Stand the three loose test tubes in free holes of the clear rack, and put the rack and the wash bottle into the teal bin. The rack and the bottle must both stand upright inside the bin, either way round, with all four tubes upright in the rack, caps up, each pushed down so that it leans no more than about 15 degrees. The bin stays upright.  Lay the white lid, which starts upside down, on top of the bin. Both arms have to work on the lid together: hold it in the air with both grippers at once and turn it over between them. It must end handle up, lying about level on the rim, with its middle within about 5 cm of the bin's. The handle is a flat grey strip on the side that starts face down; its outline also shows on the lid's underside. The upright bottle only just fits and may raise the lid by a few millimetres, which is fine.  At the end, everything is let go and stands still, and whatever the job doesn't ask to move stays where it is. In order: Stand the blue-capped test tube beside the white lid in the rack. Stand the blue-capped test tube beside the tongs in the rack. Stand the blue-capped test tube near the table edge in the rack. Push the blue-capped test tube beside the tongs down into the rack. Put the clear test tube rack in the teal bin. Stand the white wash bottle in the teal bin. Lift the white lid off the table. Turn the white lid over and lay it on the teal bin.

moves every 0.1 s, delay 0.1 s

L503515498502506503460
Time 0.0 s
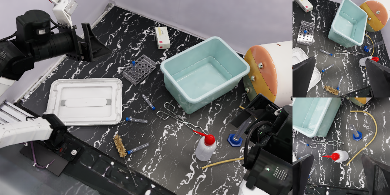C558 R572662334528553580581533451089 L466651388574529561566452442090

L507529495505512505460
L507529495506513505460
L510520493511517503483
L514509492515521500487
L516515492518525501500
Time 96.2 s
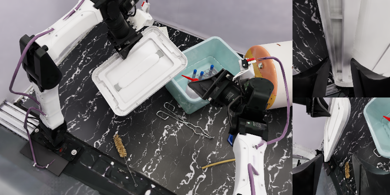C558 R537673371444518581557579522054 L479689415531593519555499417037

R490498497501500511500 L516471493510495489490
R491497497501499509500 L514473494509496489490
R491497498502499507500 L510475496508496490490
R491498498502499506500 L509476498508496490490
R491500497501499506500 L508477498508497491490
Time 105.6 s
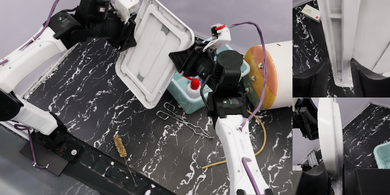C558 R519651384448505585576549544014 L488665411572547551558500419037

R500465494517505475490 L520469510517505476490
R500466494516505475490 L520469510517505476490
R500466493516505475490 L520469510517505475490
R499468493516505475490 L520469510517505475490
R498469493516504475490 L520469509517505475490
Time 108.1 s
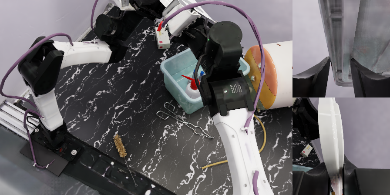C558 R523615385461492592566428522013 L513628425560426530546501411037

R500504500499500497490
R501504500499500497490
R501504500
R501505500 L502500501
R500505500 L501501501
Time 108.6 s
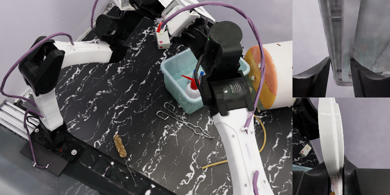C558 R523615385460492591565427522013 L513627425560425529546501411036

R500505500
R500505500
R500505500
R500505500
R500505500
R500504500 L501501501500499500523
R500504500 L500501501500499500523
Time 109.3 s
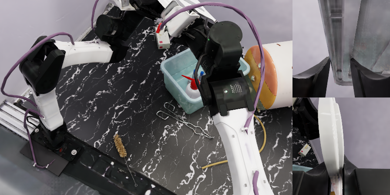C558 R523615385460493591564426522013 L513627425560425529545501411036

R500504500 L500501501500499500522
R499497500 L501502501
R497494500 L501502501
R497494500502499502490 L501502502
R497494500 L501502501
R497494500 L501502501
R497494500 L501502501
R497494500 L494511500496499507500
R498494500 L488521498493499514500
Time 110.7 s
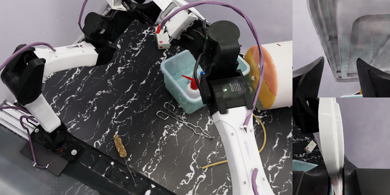C558 R522621386458499591563428528013 L508630421569437535545501411058

R519521501512498484490 L490557494488510525500
R518506499518497483490 L478554490488510525500
R512492496520496483490 L473546488489509521500
R511491494522495483490 L469543486489509520500
R512493494522495482490 L470546485488510521500
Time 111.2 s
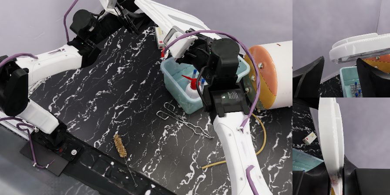C558 R527638389454503589551419529013 L500641420583457535540503408058

R514498495521496482490 L470552487486510522500
R517508497518498482490 L466548489487508520500
R518513499517498481490 L463543490489506518500
R520519499516499481490 L459539492490505517500
R521521500515499481490 L459538492491504518500
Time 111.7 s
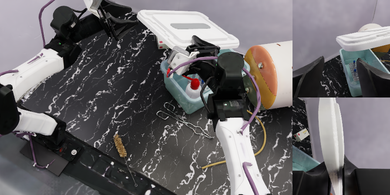C558 R531648390449501586535409523013 L486648418590474535537503407058

R521522500515499481490 L460540491490505518500
R521523502515498480490 L463541490489506518500
R521527504514498481490 L475533490491506514500
R521532506512499481490 L488524489493506509500
R520535506510499482490 L498515488495506505500
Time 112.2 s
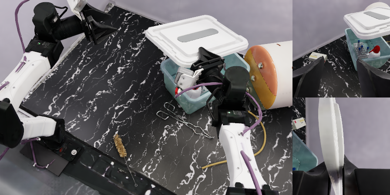C558 R538662391446503584519403515013 L472656418592492537538502407058

R520535504508500484490 L499510490496505503500
R520534504506500486490 L499507492497504502500
R520532503504501488490 L498506492498504502500
R516522502504501491490 L498504494499503501500
R514519501505501491490 L498502496
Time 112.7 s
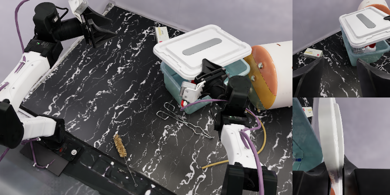C558 R544678393446510584507401516013 L472658416594496534534500406058

R513516500505500491490 L499502499
R513516500505500491490 L499503501
R513516500504501492490 L500503502
R512514500504501493490 L500503502
R510511499504501493490 L500503501
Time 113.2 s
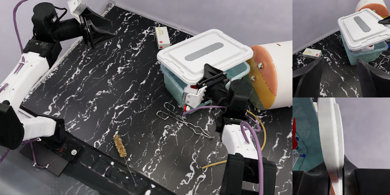C558 R546685394446512583501401515013 L471658415595496532532501405058

R510509499504501493490 L500503501
R511508499504501494490 L500502501
R510509499504501494490 L500503501
R510510499503501494490 L500503501
R509508498503501495490 L500503501
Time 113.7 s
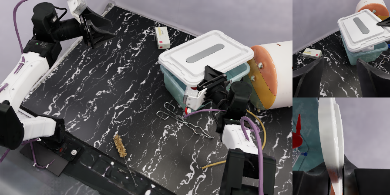C558 R548688395446513583498401515013 L471658415595496532532501405058

R508504497503500495490 L500502501
R507502497503500496490 L500502501
R507501497503501496490
R506502498503501496490
R507502498503501496490
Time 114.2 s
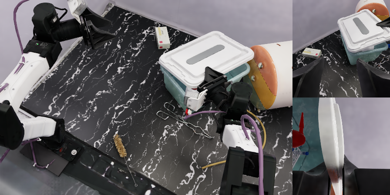C558 R548690395446514583497401514013 L471659415595496532532500405058

R506501498502501497490
R504501499
hold
hold
hold
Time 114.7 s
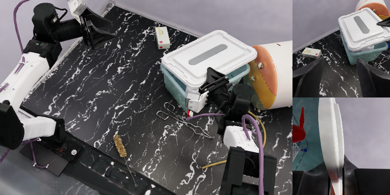C558 R550690394447513584494401512013 L471659415595496532532500405058

hold
R498506500501499501490
R496510500502499502490
R495513501502499503490
R494511501502498503490
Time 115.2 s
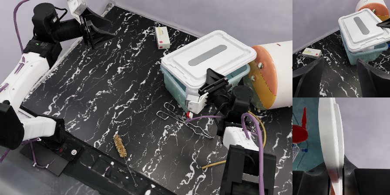C558 R550691394447512584494401511013 L471659415595496532532500405058

R496503502503499503490
R496503501502499503490
R496504501501499503490
R496505501
R496506500
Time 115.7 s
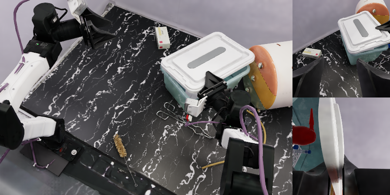C558 R550696395446510584495400508013 L471659415595496532532500405058

R496505500
R496502500
R496500501
R497499501
R496500501
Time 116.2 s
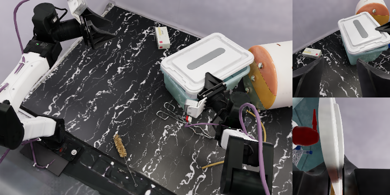C558 R550697394446509584495400507013 L471659415595496532532500405058

R497500501
R497500501
R497500501
R498500501
hold
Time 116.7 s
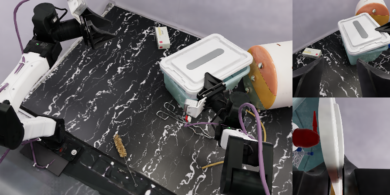C558 R549697394446509583497400509013 L471659415595496532532500405058

hold
hold
R500499500501500500514
R500499500501500500514
R500499500501500499513
R500502500
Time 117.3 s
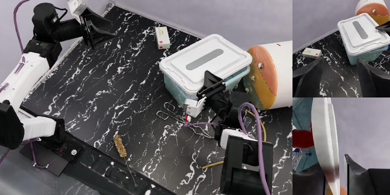C558 R549696395446507584497400507026 L471659415595496532532500405058

R501505500
R500505500
R501504500
R506507493497501500500
R513509486496501499500
R515511480495500498500
R514512474495499498500
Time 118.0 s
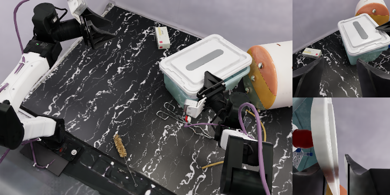C558 R549698394445509583497400509026 L471659415595496532532500405058

R513507472496498497500
R510506471497498498500
R511509473495498499500
R512513473493499500500
R510510474492501501500
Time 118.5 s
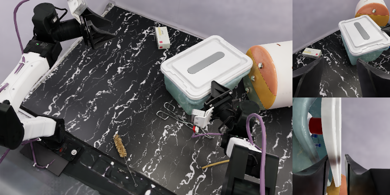C558 R555700386445514583494401513026 L471659415595496532532500405058

R507507473491502502500
R496492472493501502500
R487479472495500502500
R484471475499499500500
R486471479502499499500
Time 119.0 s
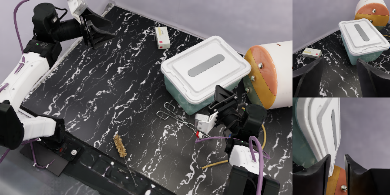C558 R556694378447516583493401514026 L471659415595496532532500405058

R491489487
R496503493496500502500
R500511496494501502500
R500511497495501502500
R500509497496501502500
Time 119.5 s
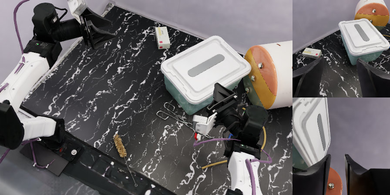C558 R553686374446513583491401510026 L471659415595496532532500405058

R500508498496501502500
R500508498497501502500
R500507498497500501500
R500505498
R500503498
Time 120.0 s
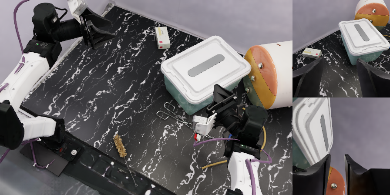C558 R553688374446515583492401513026 L471659415595496532532500405058

hold
hold
hold
hold
hold
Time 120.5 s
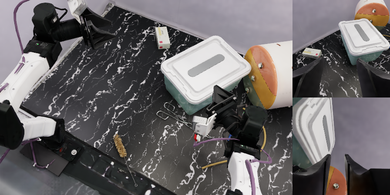C558 R552689374446516583493401514026 L471659415595496532532500405058

hold
hold
hold
hold
hold
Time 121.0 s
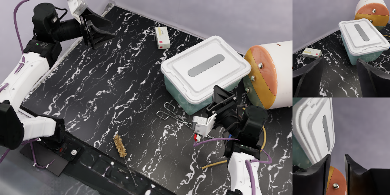C558 R552689374446516583493401514026 L471659415595496532532500405058

hold
hold
hold
hold
hold
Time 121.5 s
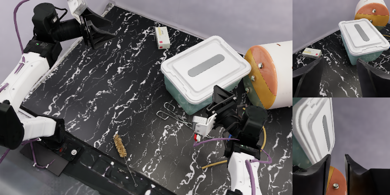C558 R552689374446516583493401514026 L471659415595496532532500405058

done
